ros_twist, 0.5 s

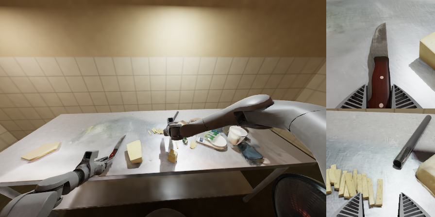R 667 -38 67, 73 7 -68, 9 -100 0, 54. L 446 381 32, 75 -7 -65, -9 -100 0, 36. Base. Camera 47 24 658, 86 -3 -50, -3 -100 0

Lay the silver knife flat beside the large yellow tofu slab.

right_twist: {linear: {x: 0.004, y: 0.008, z: 0.009}, angular: {x: 0.01, y: -0.01, z: 0.01}}
right_gripper: {position: 0.055}
left_twist: {linear: {x: -0.001, y: 0.000, z: -0.019}, angular: {x: 0.00, y: 0.00, z: 0.00}}
left_gripper: {position: 0.018}
cmd_vel: {linear: {x: 0.000, y: 0.000}, angular: {z: 0.000}}
